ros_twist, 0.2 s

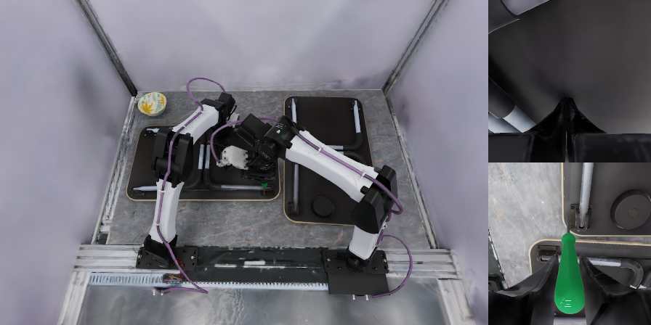R 222 -5 188, -1 32 -95, 100 4 0, 21. L 415 155 23, 9 -3 -100, -35 -94 -1, 0. Camera -134 17 944, 47 4 -88, 2 -100 -3

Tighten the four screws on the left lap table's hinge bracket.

right_twist: {linear: {x: 0.014, y: 0.007, z: -0.016}, angular: {x: 0.00, y: -0.01, z: 0.02}}
right_gripper: {position: 0.000}
left_twist: {linear: {x: 0.000, y: 0.000, z: 0.000}, angular: {x: 0.00, y: 0.00, z: 0.00}}
left_gripper: {position: 0.000}
